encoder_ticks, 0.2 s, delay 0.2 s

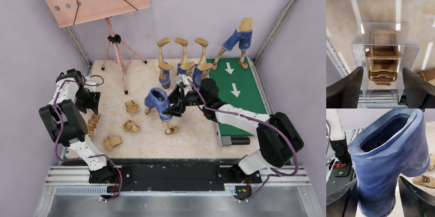R joints 34 89 50 38 -60 12, 248 36 238, -6 100 1, 97 6 -23, 59. L joints 21 106 85 -62 2 26, 316 435 90, 12 1 -99, -10 -99 -2, 59. Camera -117 19 860, 50 3 -87, 0 -100 -4
2433,3062,2616,2483,1369,2188,59,2282,3251,3012,1342,2074,2344,59

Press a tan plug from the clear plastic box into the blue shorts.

2430,3113,2574,2529,1372,2188,18,2281,3285,2923,1439,2077,2354,59
